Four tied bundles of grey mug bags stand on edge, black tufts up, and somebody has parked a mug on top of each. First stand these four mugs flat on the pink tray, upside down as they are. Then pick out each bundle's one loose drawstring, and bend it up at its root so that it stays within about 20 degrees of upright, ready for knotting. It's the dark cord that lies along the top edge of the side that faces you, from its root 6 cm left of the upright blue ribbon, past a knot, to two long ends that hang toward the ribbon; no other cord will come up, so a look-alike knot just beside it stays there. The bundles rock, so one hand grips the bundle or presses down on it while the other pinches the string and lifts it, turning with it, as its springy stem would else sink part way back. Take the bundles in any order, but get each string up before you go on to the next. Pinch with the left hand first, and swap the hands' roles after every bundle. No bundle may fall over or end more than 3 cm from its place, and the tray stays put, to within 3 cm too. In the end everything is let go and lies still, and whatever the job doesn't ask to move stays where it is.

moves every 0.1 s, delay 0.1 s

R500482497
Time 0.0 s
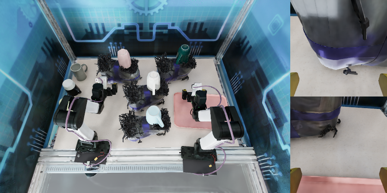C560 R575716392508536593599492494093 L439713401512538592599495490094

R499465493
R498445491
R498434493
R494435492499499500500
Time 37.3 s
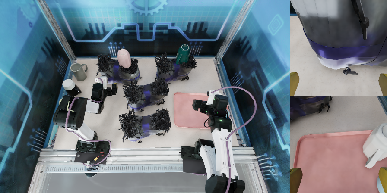C560 R580694359505561579599506489092 L439714401512538592599495490094

R477472518508502499500
R474473521508501499500
R485476517508503499500
R486472518509503499500
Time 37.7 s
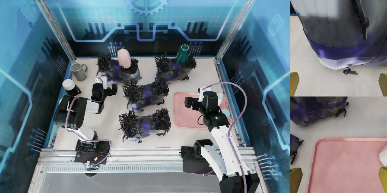C560 R567691363498559580600506498092 L439714401512538592599495490094

R482471520510502499500
R471467523511498500500
R480471520510500500500
R481472520510501500500
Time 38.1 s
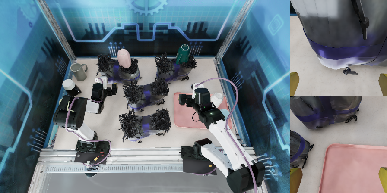C560 R560688366494557582600505503092 L439714401512538592599495490094

R477471521511500500500
R467469524511498501500
R477471520510500501500
R478471521511500502500
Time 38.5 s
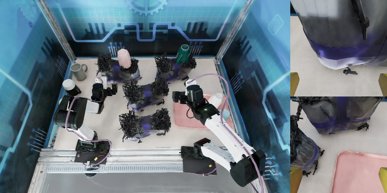C560 R550686370489554583599505510092 L439714401512538592599495490094

R475470522511499502500
R465470524511497502500
R474472520510498502500
R475472520510499502500
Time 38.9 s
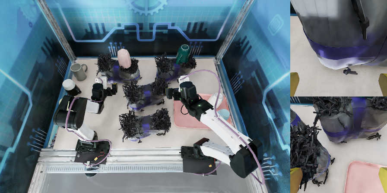C560 R540683375484551585599505516092 L439714401512538592599495490094

R473471521510498501500
R463471525511496501500
R473474519510497501500
R473475519510497501500
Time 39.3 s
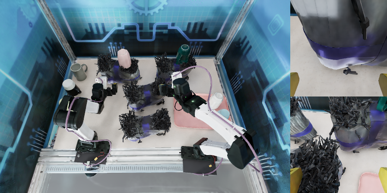C560 R530680379478547585597505522092 L439714401512538592599495490094

R470473521510497501500
R460472525511495501500
R471475519510496500500
R472476518510496500500
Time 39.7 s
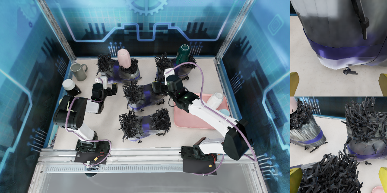C560 R520678384472544586596505529092 L439714401512538592599495490094

R468475520510495501500
R458474523511493501500
R467478518509495501500
R467478516509494501500
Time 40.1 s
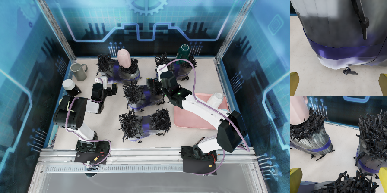C560 R511676389468539586594503534092 L439714401512538592599495490094

R463477518509493502500
R455476521510491502500
R464480516508493502500
R464480515508492501500
